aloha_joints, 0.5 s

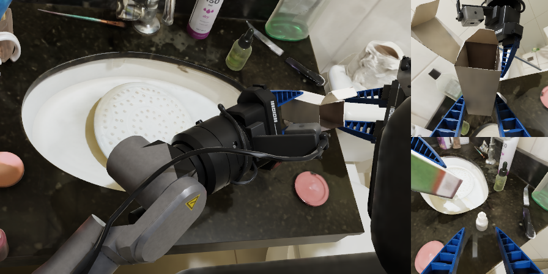R joints -4 -64 -6 -100 71 -63 28, 395 -265 93, 40 70 -59, 87 -49 0, 48. L joints -18 13 -36 -114 -136 -32 -26, 373 -158 136, 47 -88 -12, -72 -30 -62, 40. Camera 27 209 721, 43 -31 -85, -14 -95 27
[-0.306, 0.234, -0.632, -1.995, -2.373, -0.558, -0.447, 0.40, -0.065, -1.119, -0.112, -1.748, 1.245, -1.106, 0.485, 0.48]

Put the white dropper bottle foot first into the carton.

[-0.228, 0.247, -0.640, -2.134, -2.493, -0.619, -0.300, 0.34, -0.065, -1.119, -0.112, -1.748, 1.245, -1.106, 0.485, 0.48]
